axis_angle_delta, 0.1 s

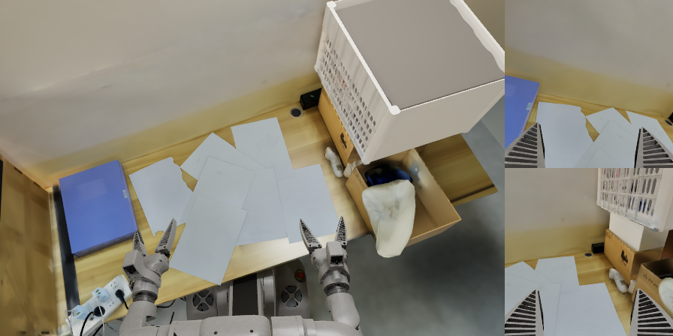R 355 -253 261, 92 2 -38, 2 -100 1, 119. L 350 272 260, 93 4 -38, 16 -94 31, 119. Camera -8 -46 1428, 43 0 -90, -3 -100 -2

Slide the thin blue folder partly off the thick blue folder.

left position: 0.7 1.1 -0.3; rotation: -0.92 0.38 0.00 1.4; gripper: 7.9
